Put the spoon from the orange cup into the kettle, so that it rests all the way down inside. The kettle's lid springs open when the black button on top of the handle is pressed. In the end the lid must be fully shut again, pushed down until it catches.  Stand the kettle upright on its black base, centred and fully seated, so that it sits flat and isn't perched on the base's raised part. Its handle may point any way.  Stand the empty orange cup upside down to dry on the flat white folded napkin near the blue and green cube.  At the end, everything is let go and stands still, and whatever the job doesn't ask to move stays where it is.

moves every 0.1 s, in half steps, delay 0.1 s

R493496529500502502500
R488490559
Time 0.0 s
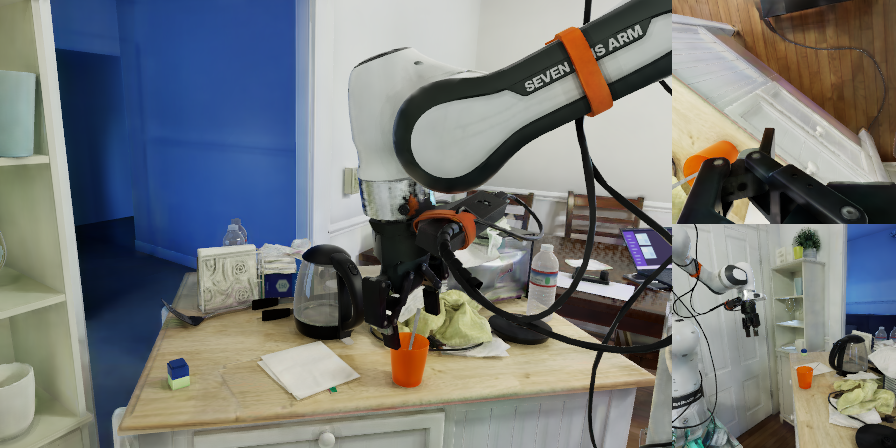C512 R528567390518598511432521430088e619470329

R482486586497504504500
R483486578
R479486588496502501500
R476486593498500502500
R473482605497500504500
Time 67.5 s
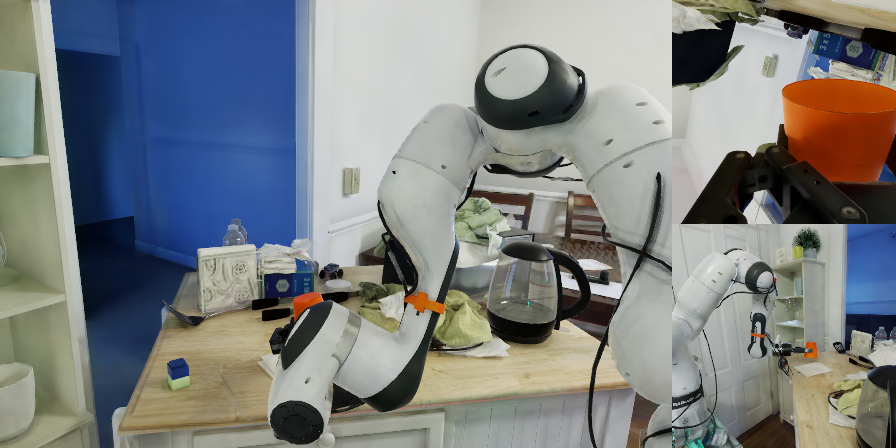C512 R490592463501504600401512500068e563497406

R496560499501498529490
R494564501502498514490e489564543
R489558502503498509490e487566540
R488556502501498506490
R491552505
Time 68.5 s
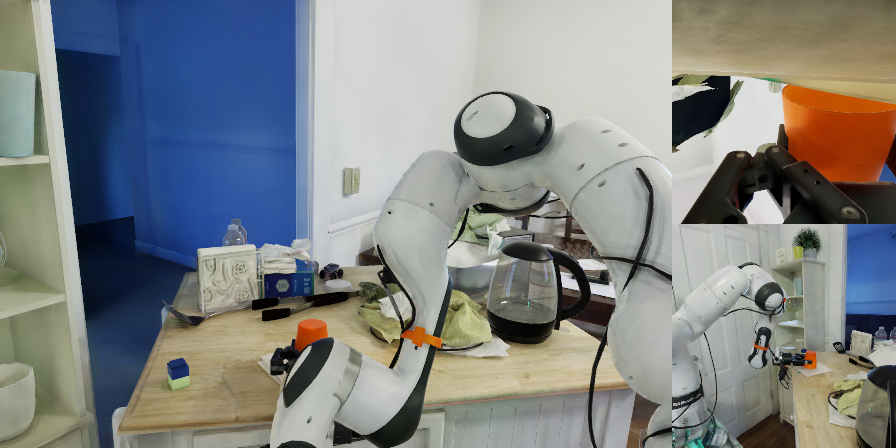C512 R491607463500504600400501500068e562510415

R493530503
R492524501e505540521
R491518503502498500520e505534519
R493516503502498500520
R494512501500498500520
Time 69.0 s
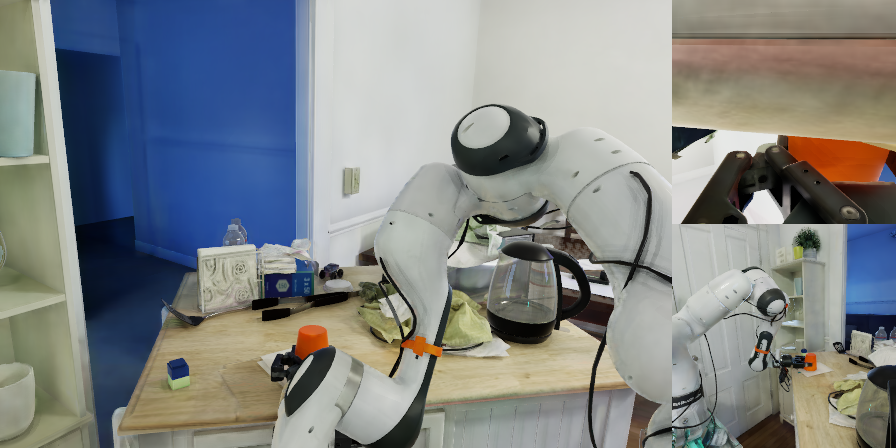C512 R491610463500504600400500500074e562514417

R492508501500498498514
R492506499500498498505
R494506499
R496506499
R498506500
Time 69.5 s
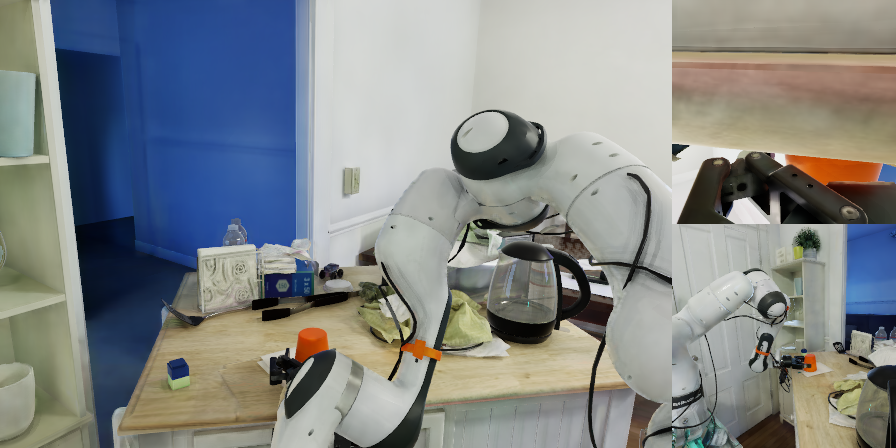C512 R490610463500504600400500500088e563516418

hold
hold
hold
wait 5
R501494472
R502490441
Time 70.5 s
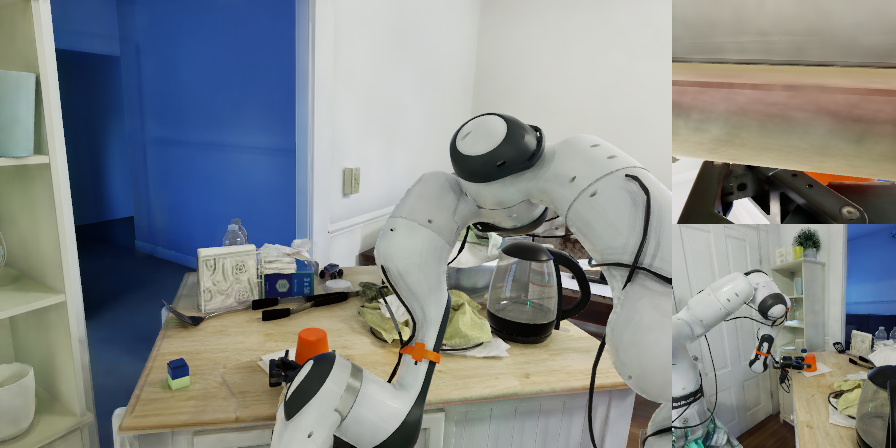C512 R490611463500504600400500500088e562517418

R502492427
R504484412
R507476408e487502494
R507474418e490504496
R509448431
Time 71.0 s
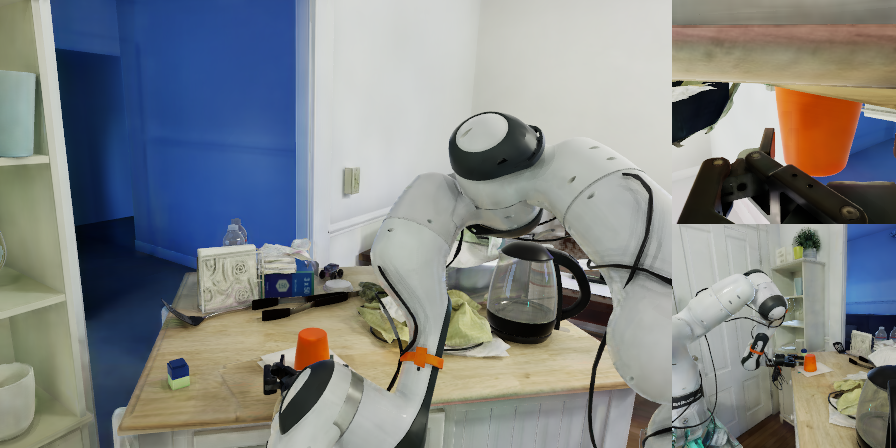C512 R489607451499503600400500499088e561517418

R513428443
R516404452
R517386458
R517412472
R519444485
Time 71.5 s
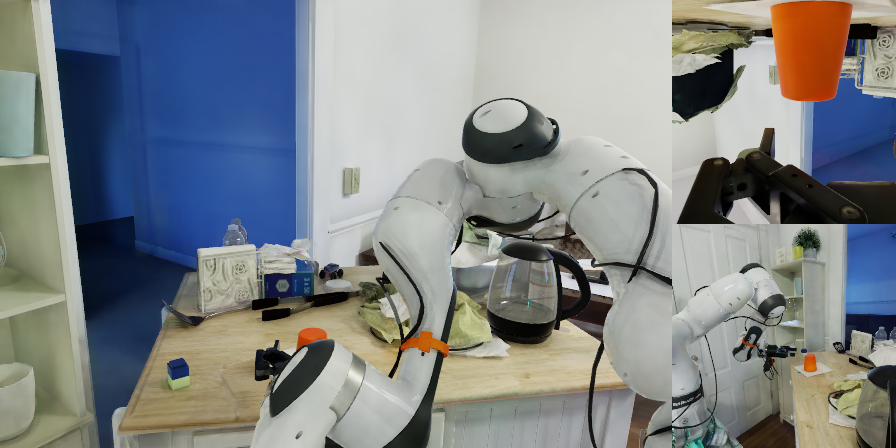C512 R488591440500505600400498501088e563513417

R519476493503496496500
R517496497
R515502496
R511500496
R507498497
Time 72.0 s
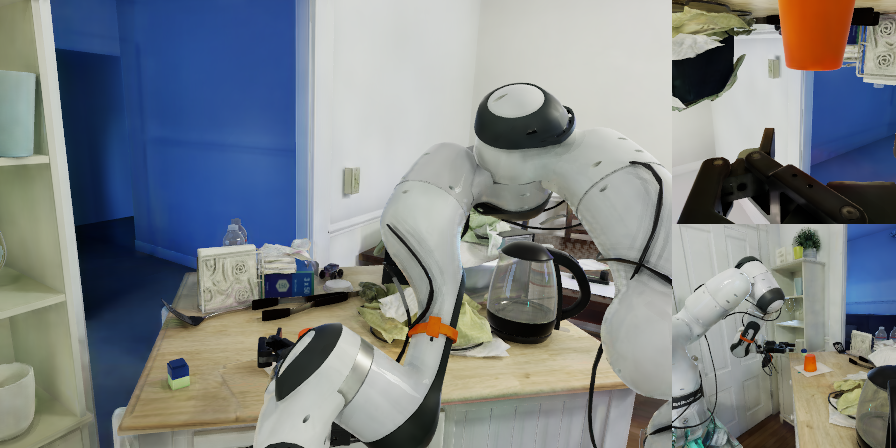C512 R490589439500504600400500500088e566508416

R504498499
hold
hold
hold
R500504502
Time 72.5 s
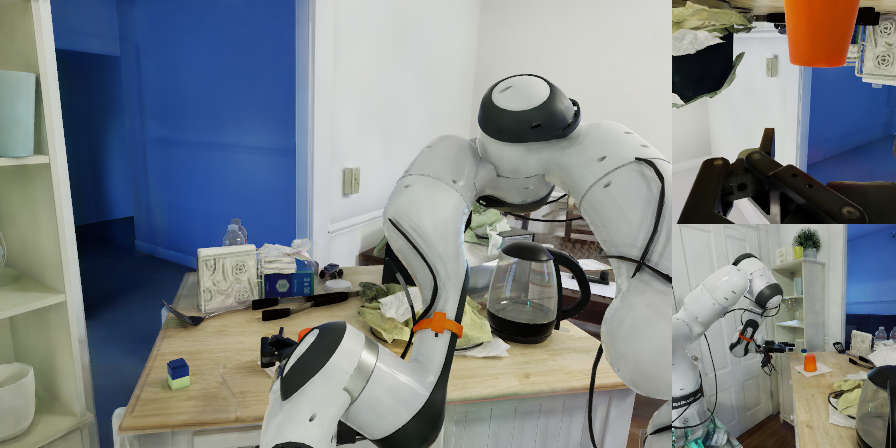C512 R490588439499504600400501499088e566506414

R498504500
R498504500
R496502497
R496502497
R496502497
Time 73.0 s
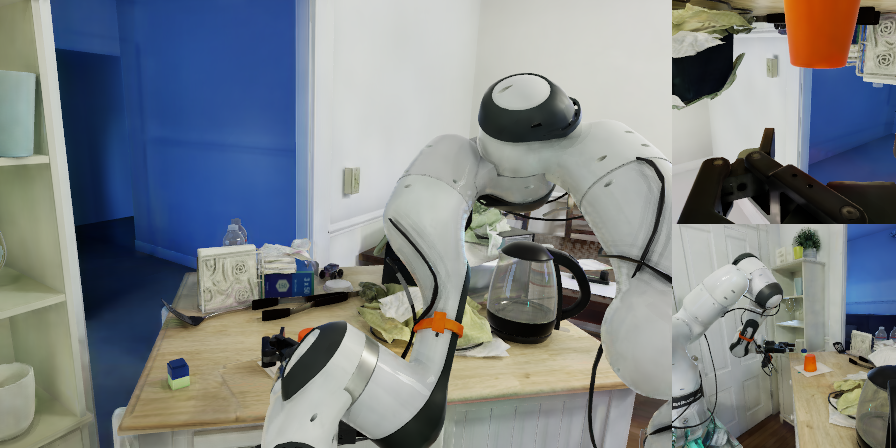C512 R490588439499504600400500499088e566506414

R496502497
R496502497
hold
hold
hold
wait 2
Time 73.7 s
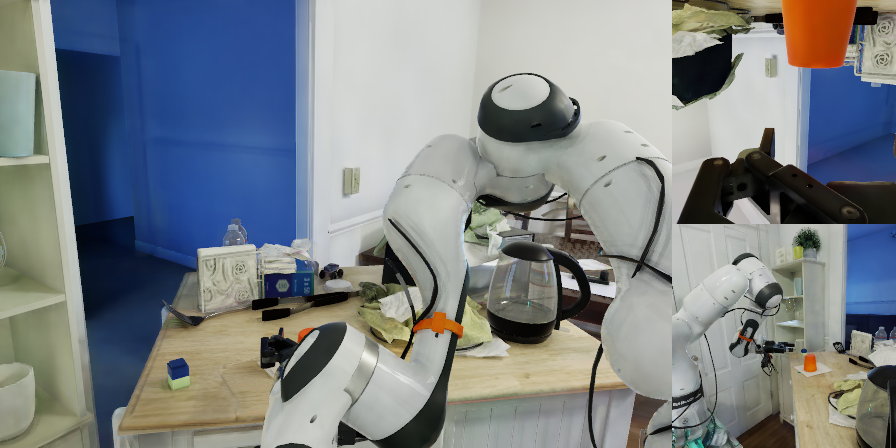C512 R490588439498504600400500498088e566506414

hold
hold
hold
